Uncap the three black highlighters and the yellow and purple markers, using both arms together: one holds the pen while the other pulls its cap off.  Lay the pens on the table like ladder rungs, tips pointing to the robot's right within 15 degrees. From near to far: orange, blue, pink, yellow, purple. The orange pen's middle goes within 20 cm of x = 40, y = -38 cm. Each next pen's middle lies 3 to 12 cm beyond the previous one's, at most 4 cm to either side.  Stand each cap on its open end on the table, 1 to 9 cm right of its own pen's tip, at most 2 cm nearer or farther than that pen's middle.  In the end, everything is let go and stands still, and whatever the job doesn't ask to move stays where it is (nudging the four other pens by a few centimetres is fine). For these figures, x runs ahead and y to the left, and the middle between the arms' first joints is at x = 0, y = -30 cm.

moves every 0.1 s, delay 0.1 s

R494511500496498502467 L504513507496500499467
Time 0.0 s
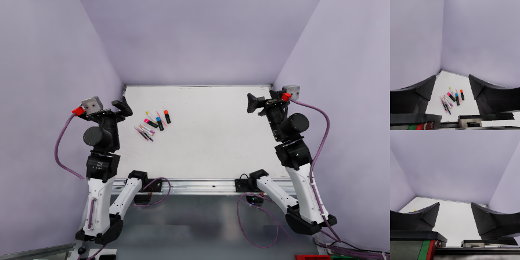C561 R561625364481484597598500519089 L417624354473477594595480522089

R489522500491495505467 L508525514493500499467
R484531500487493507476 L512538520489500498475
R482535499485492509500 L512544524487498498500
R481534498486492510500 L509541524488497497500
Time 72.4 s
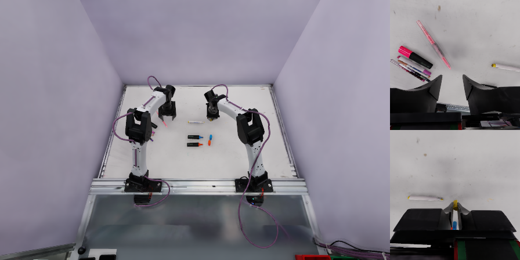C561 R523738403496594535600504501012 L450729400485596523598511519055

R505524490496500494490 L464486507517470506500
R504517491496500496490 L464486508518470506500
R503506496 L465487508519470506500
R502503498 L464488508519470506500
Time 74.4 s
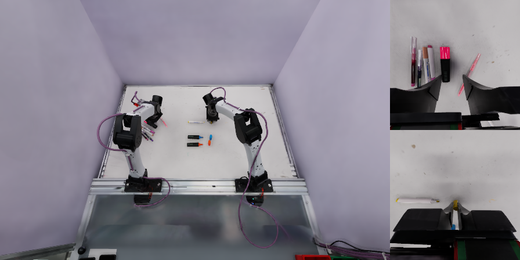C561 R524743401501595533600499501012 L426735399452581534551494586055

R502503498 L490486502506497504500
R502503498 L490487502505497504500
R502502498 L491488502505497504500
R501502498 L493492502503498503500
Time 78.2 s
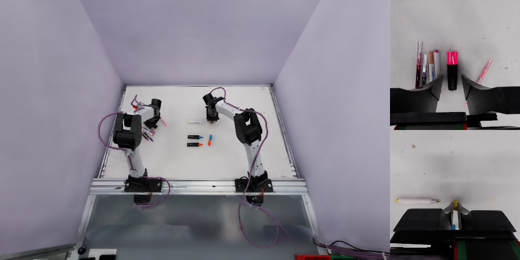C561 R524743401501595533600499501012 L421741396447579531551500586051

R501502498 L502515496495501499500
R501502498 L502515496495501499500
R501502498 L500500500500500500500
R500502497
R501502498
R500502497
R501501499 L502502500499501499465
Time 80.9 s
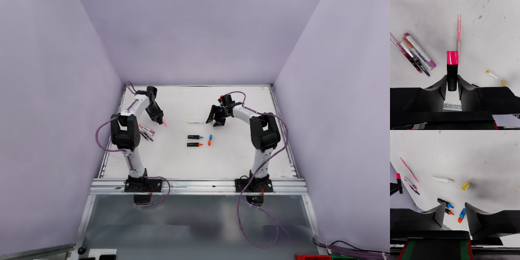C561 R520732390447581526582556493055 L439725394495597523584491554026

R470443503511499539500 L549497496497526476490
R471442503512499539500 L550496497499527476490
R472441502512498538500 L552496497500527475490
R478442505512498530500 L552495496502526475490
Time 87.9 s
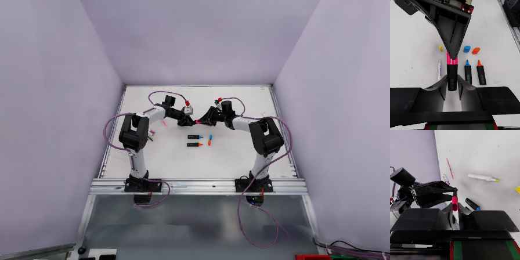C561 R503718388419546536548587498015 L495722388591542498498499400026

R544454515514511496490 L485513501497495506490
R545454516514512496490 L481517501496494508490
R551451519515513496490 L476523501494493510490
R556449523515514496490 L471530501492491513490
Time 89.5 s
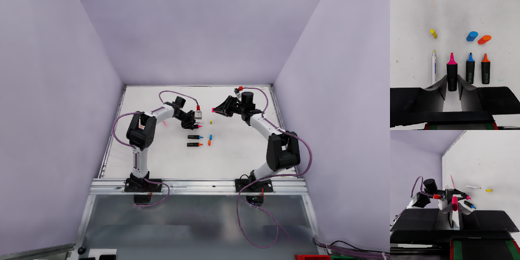C561 R525698394428543555554584505015 L496734387571571498501496400026

R501497500 L502521505501498517490
L500518506501497511490
L498509506501496505490
L500501507502497502490
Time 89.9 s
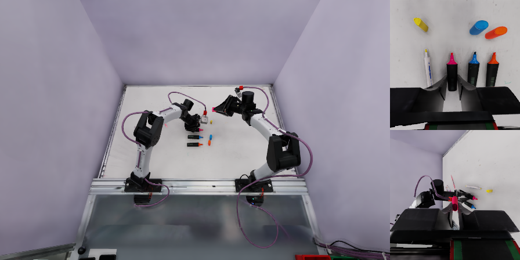C561 R525696394428542556554584506015 L498742386558581497500496400026

L499501508502497502517
L499500508502497502517
L499501507502497501515
L501500506501497500500
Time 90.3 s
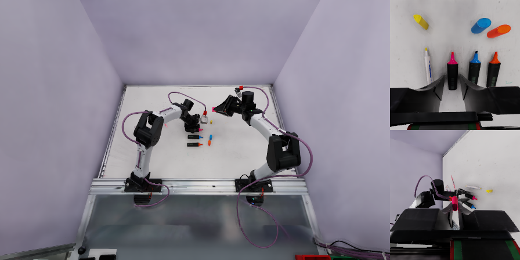C561 R525696394428542556554584506015 L497742386557582498501497400041

L500488506501497500500
L498476506501496501500
R499508499498500495490 L489465506499493503514
R498515498497500489490 L481455505498490504514
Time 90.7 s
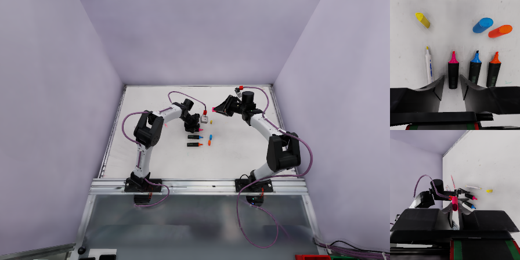C561 R525696394428542556554584506015 L497741387555583499503496400043

R497521498496501485490 L474450504497488506510
R496526498496501481490 L463453504497485506500
R495532495494500479490 L456458504498483507500
R497537495493500478490 L451466502498482507500
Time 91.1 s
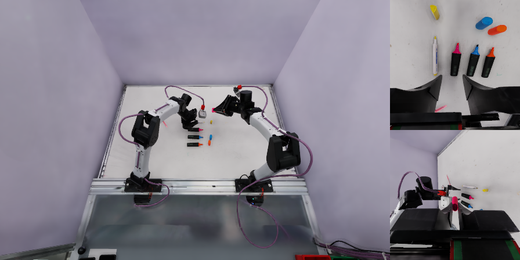C561 R525698394433550556563578506015 L490733389550587501514494401055

R500533497493501483490 L463475500498487506500
R501534496493501483490 L463481499498488505500
R501533496493501482490 L461485499499488505500
R499533496494500480490 L454485500499486506500
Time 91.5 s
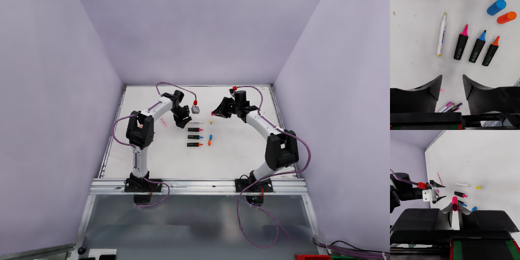C561 R525704393442561553574568502015 L478729390543590505527492404055

R498528496495500483490 L460485500500487505500
R500530495494500482490 L459486499500487505500
R501531495493500481490 L460489497499487505500
R500533496493500480490 L453490496499486506500
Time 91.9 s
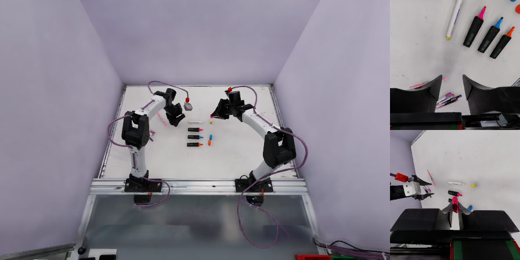C561 R524709392451571551582557501015 L466728393537592509539493408055

R500529495494500483490 L460489497500488505500
R502531493493500482490 L459488498500487505500
R503530494493500481490 L460488497501487505500
R502531495493499479490 L454489498500485506500
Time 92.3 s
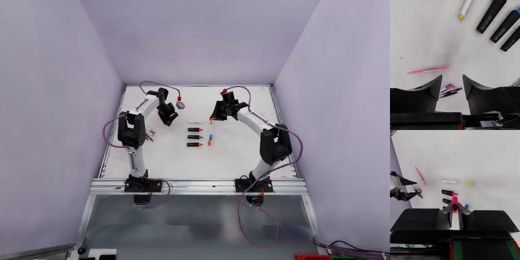C561 R523715391460579547589545500015 L454728394530594512551495414055

R502529494494499482490 L461489497501487505500
R504530492493499482490 L460489498501487505500
R505531492493500481490 L460489497502487505500
R504531493493500479490 L454488497502485506500
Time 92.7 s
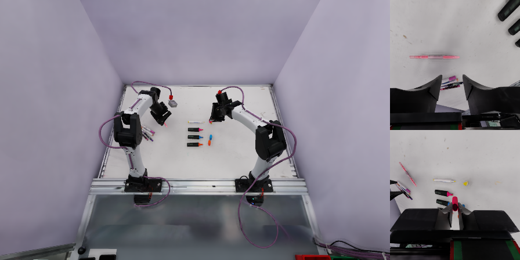C561 R522720390470585543594533500015 L442728395524596515562497421055

R503528493494499482490 L461489497502487505500
R505531491493499480490 L460489498502487505500
R507533492492499479490 L461489498502487505500
R507535494492499477490 L457489499503486505500
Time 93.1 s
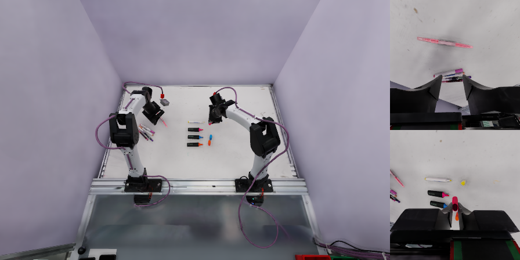C561 R521726390481590540598520500015 L429727395516597518571501430055

R507544492492499479490 L452489499504484506500
R510550490492499481490 L453489500504485506500
R511541490494500485490 L468489500504489504500
R510535492496500489490 L482489500502471498500
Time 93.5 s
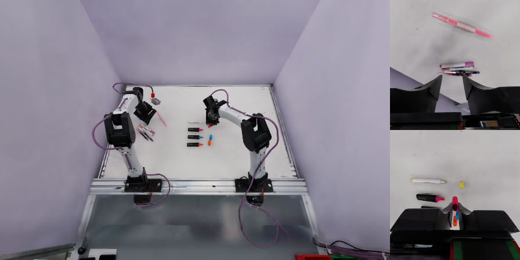C561 R521735389493594534600507501015 L416727395509598519580504441055

R508530494498500492490 L493489502501452493500
R506524494499500493490 L498489503500434489500
R506524492498499493490 L498490504500424486500
R507522490497499493490 L499495501498419484500
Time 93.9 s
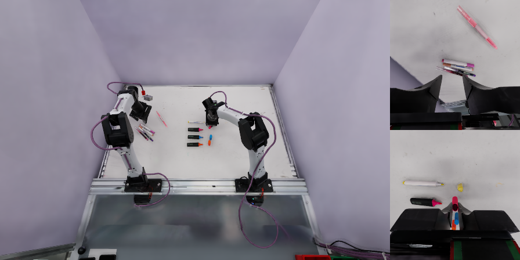C561 R521739390496594534600504500015 L412725395505597522597501477055

R507520489497499493490 L501497500497417483500
R508520489497500493490 L503498501497416482500
R508520488496500493490 L504498502497415481500
R507518489496500494490 L504507501498438486500
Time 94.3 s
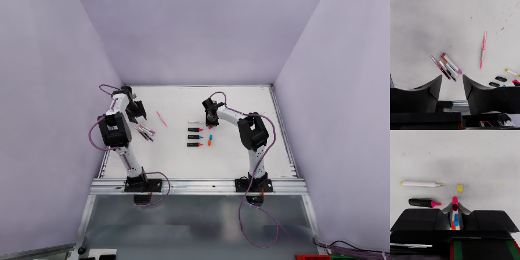C561 R522740390497594534600503501015 L410725394500598521586489550055

R505512493498500496490 L504511502500460490500
R504507496498500497490 L504511505502479495500
R504507496498500498490 L503508506504489497500
R504507496 L502507506504494498500
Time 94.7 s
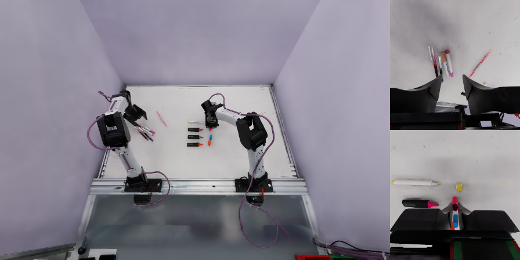C561 R522742389500594534600500501015 L410730392500599517557486581055

R504507496 L501508504504497498500
R504507496 L501507504503498498500
R504507496 L501508503503499499500
R504507496 L501508503
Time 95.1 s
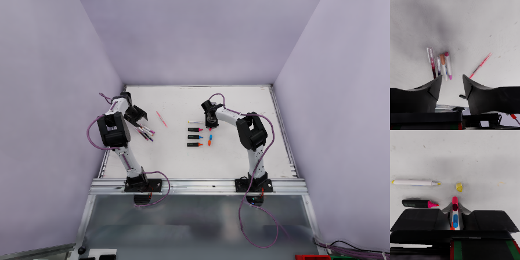C561 R522742389500594534600500501015 L411732393500598519555485582055

R504507496 L501510501
R504507496 L501507501
R504507496 L501505501
R504507496 L501504501
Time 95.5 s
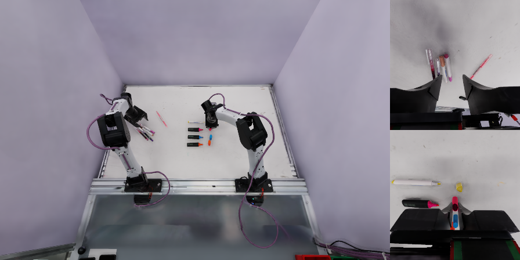C561 R522742389500594534600500501015 L410734393499598520555484582055

R504507496 L501504500
R504507496 L501504500
R504507496 L502504499
R504507496 L501503499
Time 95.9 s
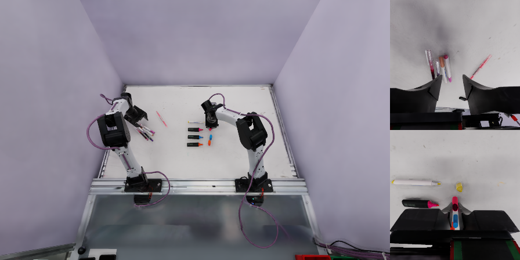C561 R522742389500594534600500501015 L410734394499598520555483582055

R504507496 L501502500
R504507496
R504507496
R504507496
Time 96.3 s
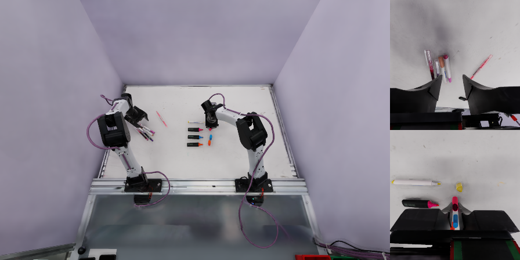C561 R522742389500594534600500501015 L411735393500598520554483582055

R504507496
R504507496
R504507496 L501504498498499499473
R504507496 L503507497497498499473
R504507496 L504510496496498499479
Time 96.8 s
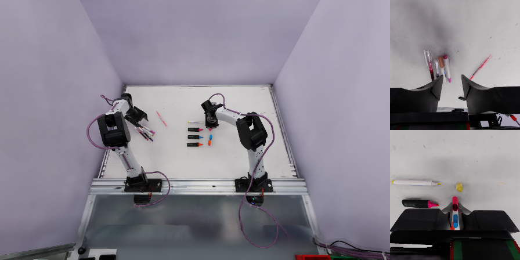C561 R522742389500594534600500501015 L411735393501598520554483583039

R504507496 L505508496497498499500
R504507496 L505507496497499499500
R504507496 L506507497497499499500
R504507496 L507508497497499499500
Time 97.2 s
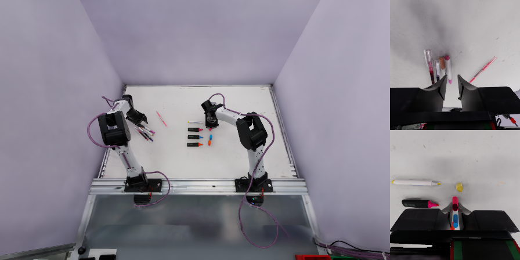C561 R522742389500594534600500501015 L411738392501599517552485584028

R504507496 L507508497497499499500
R504507496 L506505498
R504507496 L505502499
R504507496 L505500500
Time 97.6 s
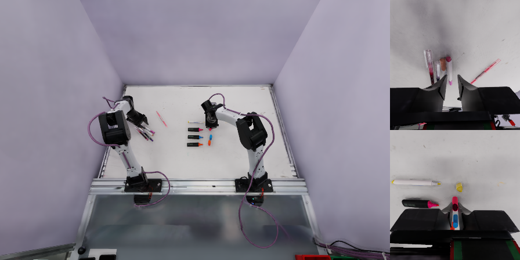C561 R522742389500594534600500501015 L412740392502599515550486586028

R504507496 L504500499
R504507496 L504500499
R504507496 L504500499
R504507496 L504500499
R504507496 L504500499
R504507496 L503500499
